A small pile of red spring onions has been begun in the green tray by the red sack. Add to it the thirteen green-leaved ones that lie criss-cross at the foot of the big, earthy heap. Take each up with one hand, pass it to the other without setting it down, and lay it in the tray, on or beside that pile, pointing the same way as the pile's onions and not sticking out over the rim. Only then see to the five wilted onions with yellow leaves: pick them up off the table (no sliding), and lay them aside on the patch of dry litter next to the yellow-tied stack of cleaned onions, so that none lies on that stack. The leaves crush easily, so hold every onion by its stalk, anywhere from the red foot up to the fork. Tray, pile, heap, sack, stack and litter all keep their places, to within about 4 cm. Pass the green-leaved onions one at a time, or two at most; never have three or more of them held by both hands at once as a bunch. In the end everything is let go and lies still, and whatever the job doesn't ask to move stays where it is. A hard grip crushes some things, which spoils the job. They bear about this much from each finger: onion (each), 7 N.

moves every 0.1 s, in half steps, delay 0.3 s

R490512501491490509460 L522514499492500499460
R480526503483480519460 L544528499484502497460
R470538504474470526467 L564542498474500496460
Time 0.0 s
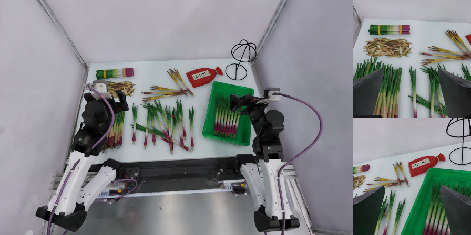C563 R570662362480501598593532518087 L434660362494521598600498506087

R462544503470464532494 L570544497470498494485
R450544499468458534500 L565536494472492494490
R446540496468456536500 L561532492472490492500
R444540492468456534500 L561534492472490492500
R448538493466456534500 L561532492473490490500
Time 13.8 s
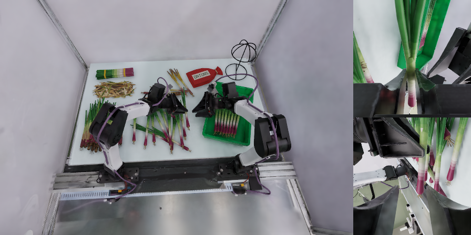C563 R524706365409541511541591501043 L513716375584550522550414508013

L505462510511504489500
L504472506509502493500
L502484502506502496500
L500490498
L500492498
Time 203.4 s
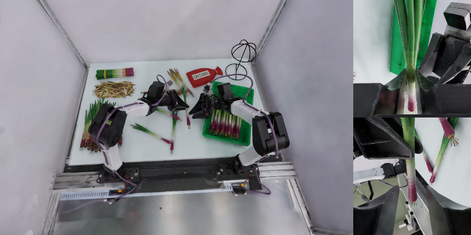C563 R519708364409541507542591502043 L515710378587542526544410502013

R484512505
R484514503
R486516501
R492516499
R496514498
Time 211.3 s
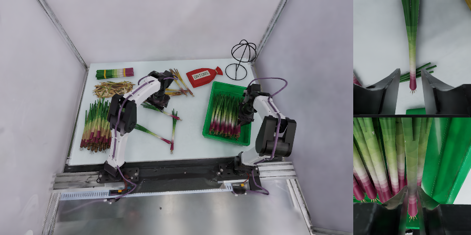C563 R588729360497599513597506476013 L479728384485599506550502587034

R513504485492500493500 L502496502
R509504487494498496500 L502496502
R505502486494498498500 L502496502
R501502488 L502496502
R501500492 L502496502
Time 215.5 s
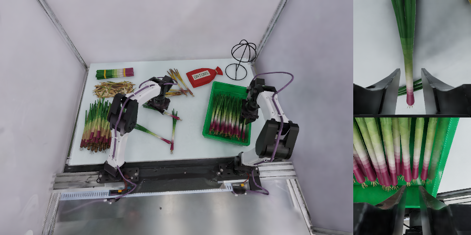C563 R590718358500600510597502477020 L480737385487599510550498587034

L499520492
L500506496
hold
hold
hold
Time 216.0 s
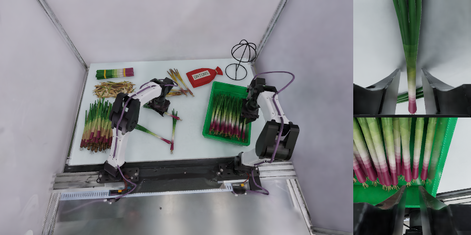C563 R590717359501599511597502477020 L479741384485599507549501587034

L502502500500500500477
L502502500500500500477
L500500500500500500483
L496500494
L496500494
L496500494
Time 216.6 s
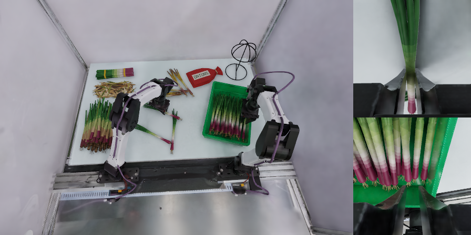C563 R590717359500599511597502477020 L480741385486599508549500587013

L498490494
L500480494
L503460492
L505440490
R492482501500500502523 L512420497506504496500
R484460501500500504523 L520406503514508493500
R458454505503498518516 L522408503525518486500
R431456505506494532500 L530402506538528478500
R408472498507492545500 L538406507544538473500
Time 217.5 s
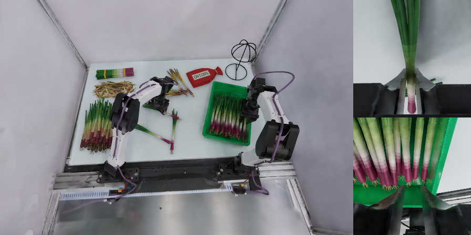C563 R590717359501599511597502477034 L479738383484599504549504587013

R396480495507490551500 L545414511548542469500
R390480499509490553500 L555426520548544465500
R386482498508490555500 L561434522549544463500
R386488500508492557500 L567434522549544461500
R386490502508492557500 L573432525551544459500
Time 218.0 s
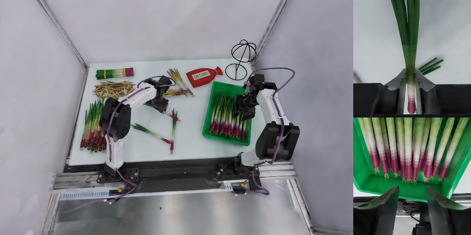C563 R580711361484598515596519482042 L480728380494598518560489579013

R387486507508492559500 L577430525551546457500
R387482509508490559500 L579428525549546455500
R387480511508490561500 L579428525547546453500
R387480511508490561500 L581426523547546451500
R387482511506490561500 L579424523546544447500
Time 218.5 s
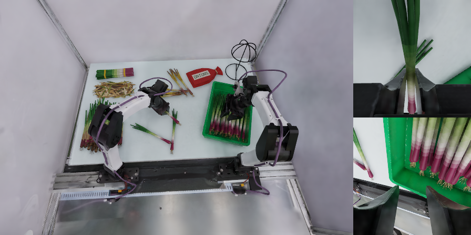C563 R561711362456588516588546488042 L486726379516593532571466562013

R387482511506488561500 L577420523546544445500
R387480511504488560500 L577414523544544445500
R389480513502488562500 L573410525544544443500
R393482513500488560500 L569408523542542443500
R403480512500488558500 L565414518540540445500
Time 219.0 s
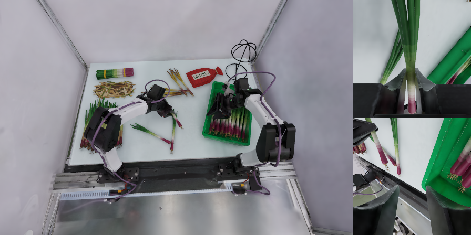C563 R543709363431570516571571496042 L496726377544583536573444540013

R421478511501490548500 L555424516535534454500
R447478507502492536500 L555430514533536454500
R472480506502494524500 L555438512529538452500
R484486501501496516500 L546446509525530460500
R490494493499496512500 L542448507522524467500
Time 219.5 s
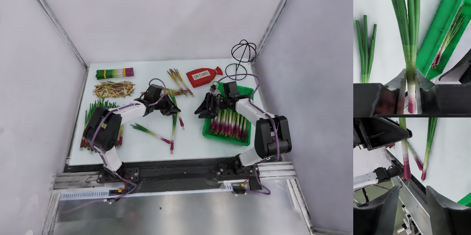C563 R526709365414549512549587499042 L504719377569564533561424521013

R493500491497496510500 L538444505524516476500
R493502489497494508500 L540440507523514480500
R495502490498494506500 L540446507521512481500
R496500494 L540448507517510483500
R498500496 L544448505517510483500
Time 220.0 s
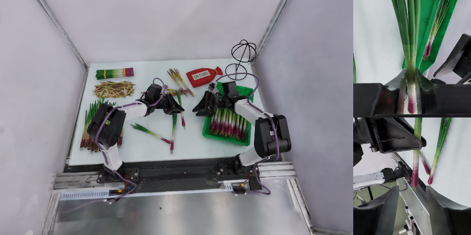C563 R524706366411543513543590500042 L509718377581552527551415512013

L546444505517510483500
L542440509519510481500
L535438512519508481500
L531440514519508483500
L529440514519506483500
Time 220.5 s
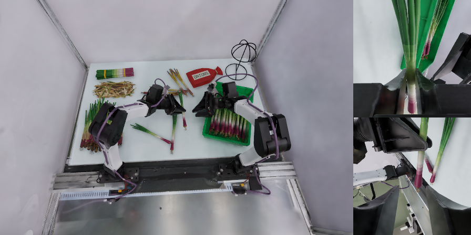C563 R524706365409540510541591500042 L511718376582551525550414511013

L529442514519506485500
L529442514519506485500
L527446512519506485500
L519458509515506489500
L508476505509504493500
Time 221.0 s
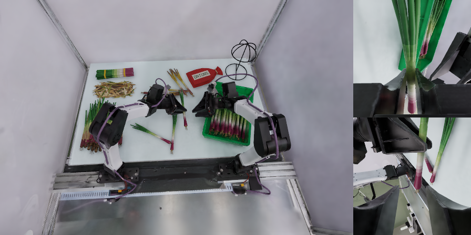C563 R524706365409540510541591500042 L512716377583549525548413510013

L502488502
L498494502
hold
hold
hold
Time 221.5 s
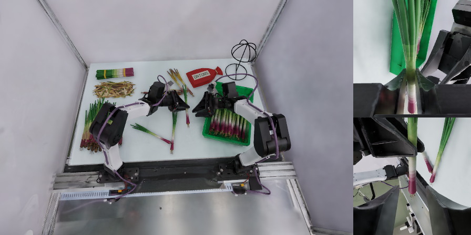C563 R524706365409540510541591501042 L516711378587542526543410502013

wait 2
R484506503500502500500
R470512504
R470512504
R471514508500508500500
R477512515502510500500
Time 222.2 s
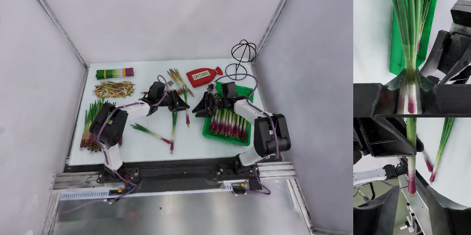C563 R523707365409541509541591501042 L516710378587542526543410502013

R477510517502510500500
R477508517502508500500
R479506517502508500500
R481506515502508500500
R481508513502508500500
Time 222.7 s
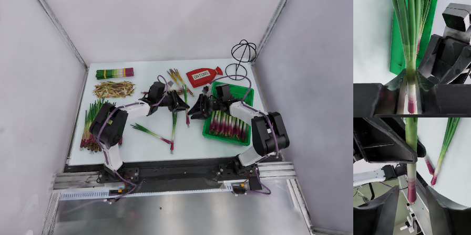C563 R517709363409541508541591500042 L516711378587543525543410502013

R483508513502508500500
R489506513502508500500
R493502514504508500500
R497500514504508500500
R499498512504506500500
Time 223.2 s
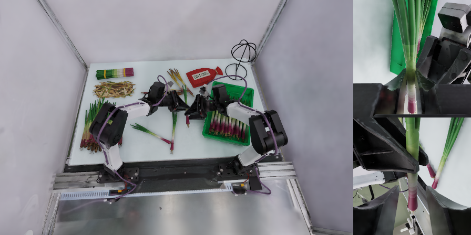C563 R514711364409541508541591499042 L516711378587543525544410502013

R499498512502506500500
R499498510502506500500
R499498510502506500500
R499498508
R500498504
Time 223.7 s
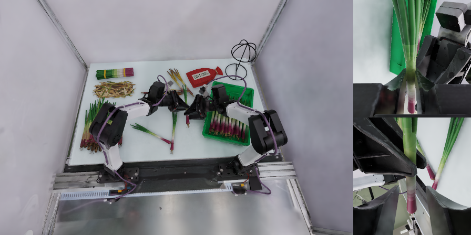C563 R513711364409541510542591499042 L516710378587542525543410502013

hold
hold
hold
hold
R498496498
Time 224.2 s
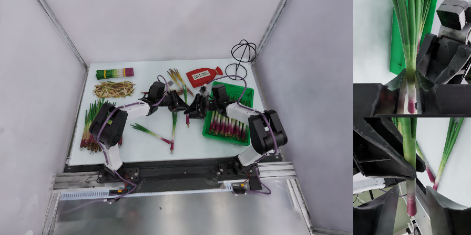C563 R513711366410541512542591499042 L516710378587542525543410502013

R498496498
R498496498502498502469
R498496500502498502469
R500496500502500502478
hold
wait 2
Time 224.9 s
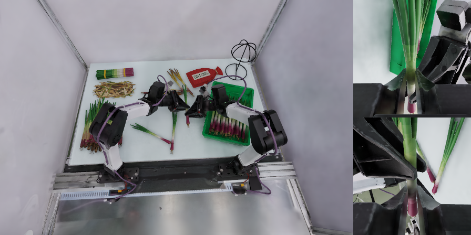C563 R513711365410541512541591499013 L516710378587543525544410502013

L500500500500498500522
L500500500500498500522
R500496500 L500500500500498500516
R500494500
R500494500
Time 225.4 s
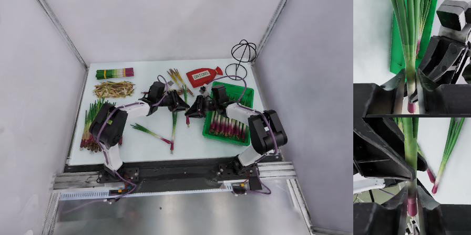C563 R513711365410541512541591499013 L516710378587543526544410502025

R500496500
hold
L478494497
L454484493
R522500501498500496500 L439486484497490512500
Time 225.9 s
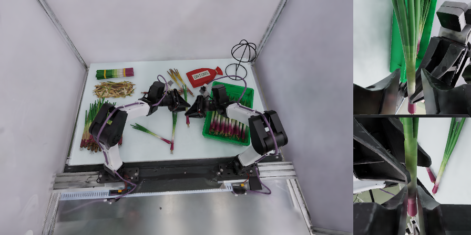C563 R513711365410541512541591500013 L516710378587543526544410501034

R546502503498500494500 L430498473492482524500
R560502500497504478500 L434518462488476535500
R568502503498506464500 L437538456483470543500
R564498498499506452500 L435558456477466547500
R564500502500508446500 L437568450475464550500
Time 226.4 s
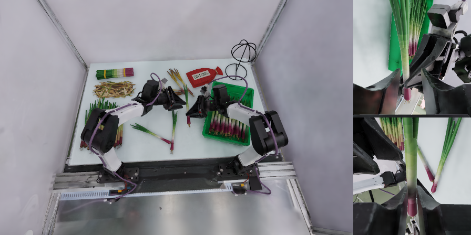C563 R516711366410542513542591498013 L508703378584543533545411502034

R574512501496512440500 L437572446471464550500
R580520497490514437500 L435570446469462550500
R582520495488514435500 L431568447467460548500
R584516496488512435500 L429568445465458548500
R584514496488512435500 L429566445463458546500
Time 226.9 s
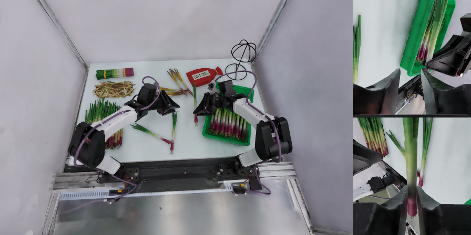C563 R526709367423561518562579496013 L499703372565561546561422517034

R586514496486512433500 L430560443463458546500
R587516494484512433500 L429552445463458544500
R587520492482512433500 L431540449465458542500
R585532492478512432500 L431534449465460540500
R583540487476512432500 L429532447463460540500
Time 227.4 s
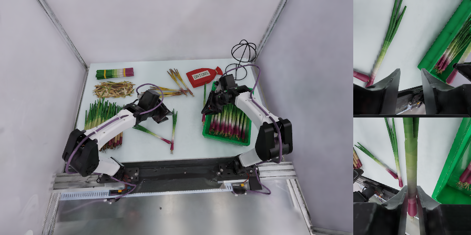C563 R537709368448583522583555487013 L489710364539580546570442542034

R575548487474512432500 L428534443461460540500
R571552489474512432500 L428538441459460539500
R559564490480510445500 L428546439455460539500
R551574491485508457500 L428552439453460539500
R541558491490506471500 L441548448462470534500
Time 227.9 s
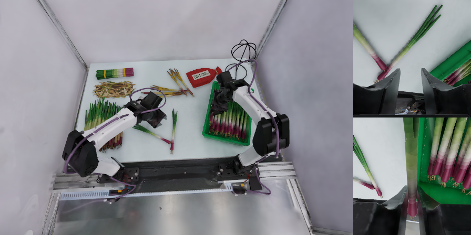C563 R548713368479596518594525478013 L480712357516591539565461565034

R533560492491506479500 L443550450460470531500
R522556497493504484500 L447550454460470531500
R518550499493504486500 L452546461464476528500
R518542497493502486500 L460550465470482524500
R518530497493502487500 L462546469477486520500
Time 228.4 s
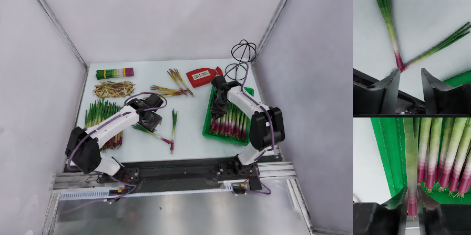C563 R553722367495599513596508475013 L473716351499597524555481581034

R518526495493502487500 L466546472479490519500
R519526491493502487500 L464552470479492519500
R519526489491502487500 L462554467477492518500
R519526487491502487500 L464552470479492519500
R519524489491502487500 L468548472481494517500
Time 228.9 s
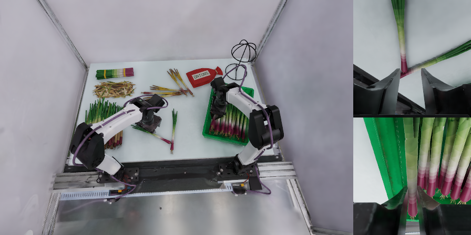C563 R553726368495599514596508474013 L471720349494598516549489586034

R519526489491502487500 L472544472481496515500
R521528489491502487500 L472538472483496515500
R521526489491502487500 L472534474483496515500
R519524487491502487500 L472532474483496515500
R519522487489502487500 L472532472481496515500
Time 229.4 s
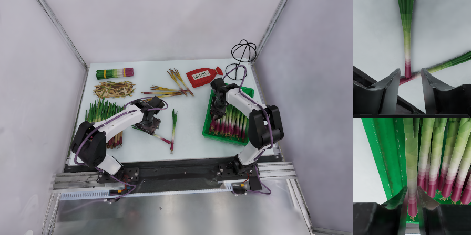C563 R553727368495599514596508474013 L470724348492599514548492588034

R519522487489502487500 L472532472481496515500
R517518489491502487500 L474528474483498515500
R513510489493502491500 L481516479487498511500
R509502491496500494500 L487504487493500508500
R507500490 L492498493
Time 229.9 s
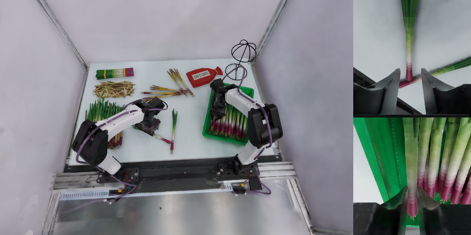C563 R554729368498599513596506474013 L469726348489599511547495588034

R505498492 L496498498
R502498494
R500500496
L502498504
hold
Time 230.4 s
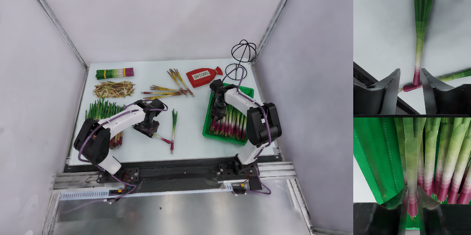C563 R555730368501599512596502473013 L467728345485599506546502589034

hold
L502498502
hold
L504498502
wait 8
R500498500500500500507 L503508514500502498500
R500498500500500500507 L506516526500506498500
R500490500500500500506 L508538527500508498500
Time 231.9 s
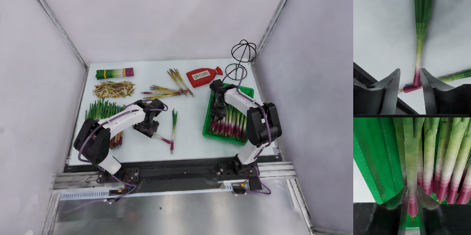C563 R555730367501599511596502473013 L466728345484599506546502589034

R498480502 L506556526500510498500
R498480504 L505546516502508498500
R497462508 L500542506500506498500
R495448514506502502500 L496536500
R495446518508502503500 L494530498
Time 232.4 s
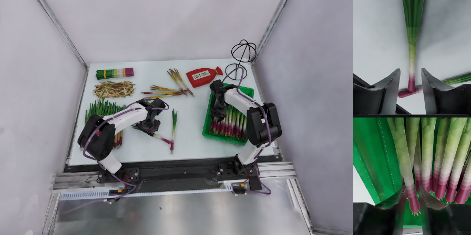C563 R556730366502600509596500473020 L468732349485599507548501588034

R495446516508502505500 L492528495
R497448514508500505500 L492522493
R497446512508500505500 L492518493
R495446516510500505500 L493518491
R495448516510500505500 L491518489
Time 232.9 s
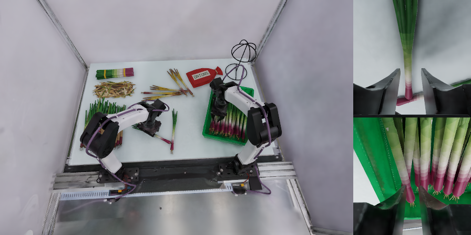C563 R556726366503600507596499473020 L468736350486599508548499588034

R495454514510500505500 L491518489496504502500
R495462514510500505500 L491520489496504502500
R495468514510500505500 L491522489496504502500
R495470516510500505500 L491524489496504502500
R495470518512500505500 L491526489496504502500
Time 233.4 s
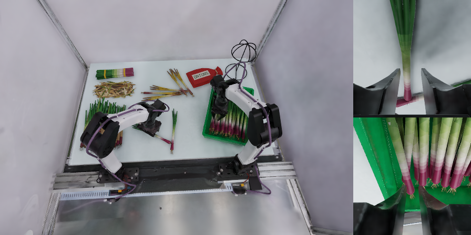C563 R556722366503600506596499473020 L469737350487599509548499588034

R495472518512500505500 L491522489496504502500
R495474516512500505500 L493518491496504502500
R497484512508500503500 L493514491
R498494506 L491514489496504502500
L491512489496504502500
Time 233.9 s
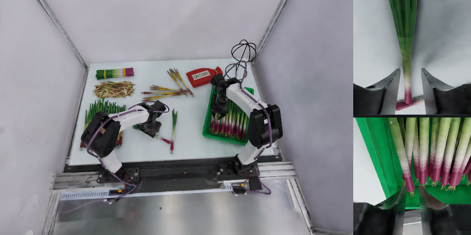C563 R555719366502600508596500473020 L469739350487599509549499587034

R500504500 L491512489496502502500
R500506500 L493510491
R500504500 L494506494
R500504498 L498504498
R500504500
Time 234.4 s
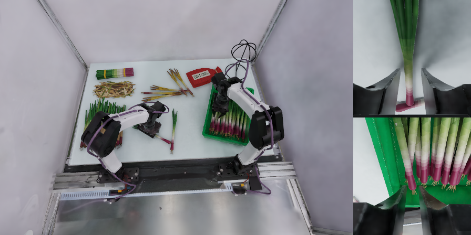C563 R555717367501599511596502473020 L468740350486599508549500587034

R500504500
R500504500
R500504500
R500504500
R500504500
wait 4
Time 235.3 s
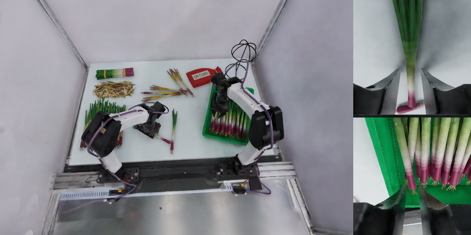C563 R555717367501599511596502473020 L467741349486599508550500587034

hold
L500502500
L500504500
L500506500500500500477
L500504500500500500477
L498504496498502502483
L497504492
L497504492
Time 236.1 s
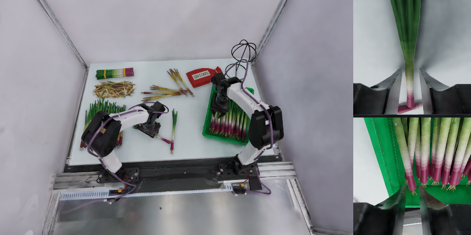C563 R555718367501599510596501473020 L468741350487599508549499587021

L497504492
L497492492
L499482492
L501462490
L505442490
L514420499506506496500
L522404503515510491500
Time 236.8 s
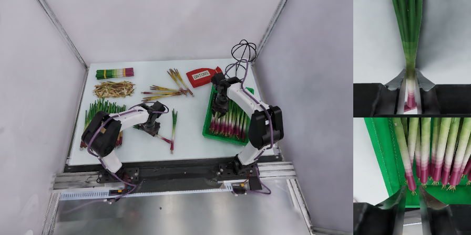C563 R555718367501599510596501473020 L467741349486599508549500587013

R494480500502500504523 L530402508525520484500
R488458499501498508523 L537406512533530480500
R474454498507494522516 L547420523538536476500
R460458493510490537500 L552432532540538475500
R451470485511488549500 L559446540542540471500
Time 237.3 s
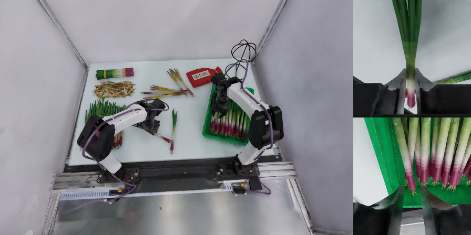C563 R555717367501599510596501473034 L469731348488599510553498585013

R445472486514484557500 L565456544542540469500
R443478490516482561500 L571460547540542465500
R440482498516480563500 L579456551543544461500
R436484500518480565500 L583452556543544457500
R434480502518478565500 L582448558543544455500
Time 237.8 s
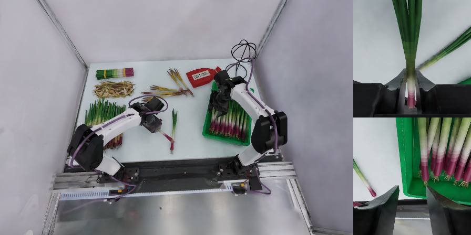C563 R549711366483598514595520476042 L475724352503596527567478571013

R432476501520478567500 L584442560543542453500
R432470503521478570500 L582438564541542449500
R432468503521478570500 L582438564539542449500
R432466501519478569500 L582440562538542446500
R432462501519478571500 L584444558536544448500
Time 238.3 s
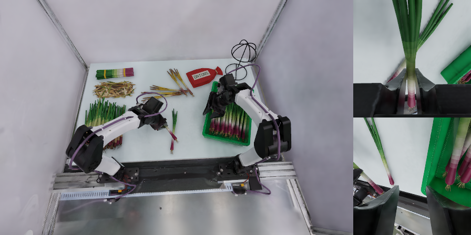C563 R540712365452587515585550483042 L485723357529589537574455550013

R434460500519478571500 L583446552534544446500
R436460498515480573500 L583440552534544446500
R438460498513480573500 L583434550534544444500
R454464501510484557500 L581430549532544442500
R470470500509486541500 L579422549532542444500
